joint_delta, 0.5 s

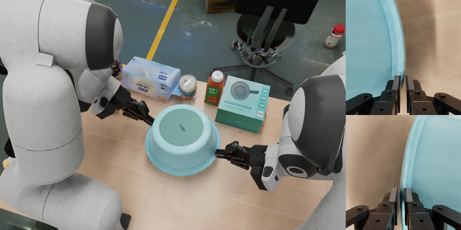R joints 32 11 -27 -162 97 117 57, 304 -59 80, 10 85 -51, 9 50 86, 6. L joints -5 20 20 -143 -62 115 -151, 372 201 62, -9 -78 -62, 6 62 -78, 6. Camera -109 -14 968, 49 13 -86, 26 -97 0

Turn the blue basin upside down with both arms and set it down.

R514566522533565541466494 L487547504510478492544494
